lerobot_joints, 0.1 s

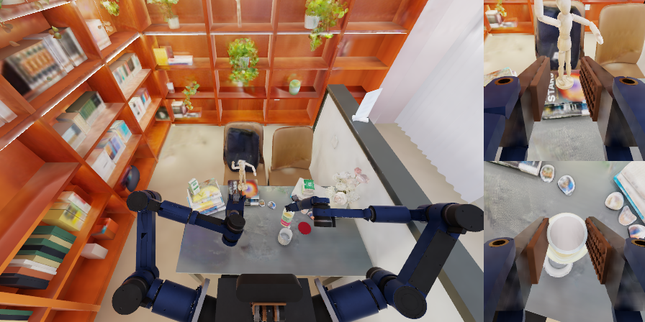R joints 28 34 -124 -85 -75 -109, 410 -193 320, 39 12 -91, 31 -95 1, 29. L joints -32 65 -111 124 -90 73, 463 93 383, 89 -6 -45, -7 -100 0, 25. Camera -75 57 1256, 66 1 -75, 0 -100 -2
{"right_j1.pos": 28.3, "right_j2.pos": 33.6, "right_j3.pos": -124.4, "right_j4.pos": -85.1, "right_j5.pos": -74.6, "right_j6.pos": -108.9, "right_grip.pos": 38, "left_j1.pos": -31.8, "left_j2.pos": 65.3, "left_j3.pos": -111.2, "left_j4.pos": 123.8, "left_j5.pos": -89.9, "left_j6.pos": 72.8, "left_grip.pos": 33}

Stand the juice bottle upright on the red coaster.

{"right_j1.pos": 28.4, "right_j2.pos": 21.1, "right_j3.pos": -128.9, "right_j4.pos": -85.8, "right_j5.pos": -81.9, "right_j6.pos": -99.6, "right_grip.pos": 0, "left_j1.pos": -31.8, "left_j2.pos": 65.3, "left_j3.pos": -111.2, "left_j4.pos": 123.8, "left_j5.pos": -89.9, "left_j6.pos": 72.8, "left_grip.pos": 33}
